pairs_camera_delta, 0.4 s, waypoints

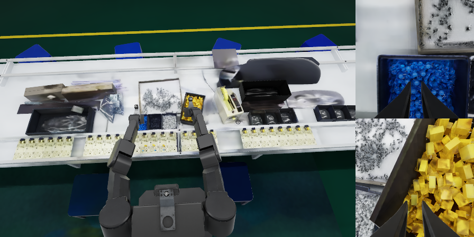R 70 -55 1393, -29 -10 95, 96 -10 28, 20. L -295 13 1401, -6 7 100, 100 -4 6, 15. Camera 1329, 0 -43 -90

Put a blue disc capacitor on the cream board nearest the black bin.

R: position x=-6 y=+1 z=+20 rotation rx=+0.2 ry=-0.2 rz=+0.2 grip=-1 | L: position x=+1 y=+9 z=+18 rotation rx=+0.0 ry=+0.3 rz=-0.1 grip=-1
